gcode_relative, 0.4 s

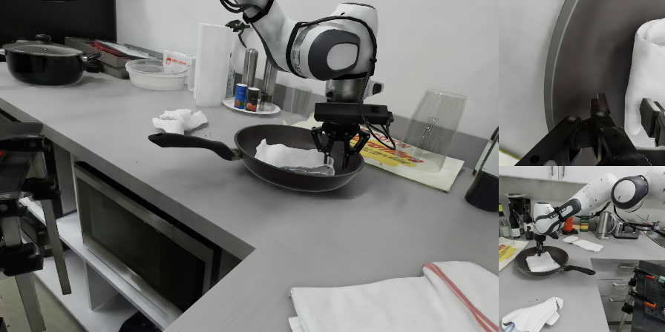R 817 0 30, 17 -1 -98, -78 60 -14, 32. Camera 314 -510 312, 42 80 -43, 91 -40 14

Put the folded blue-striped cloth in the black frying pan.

G91 G1 X0.0 Y-0.1 Z-0.4 A0.0 B0.0 C0.0 S31.6
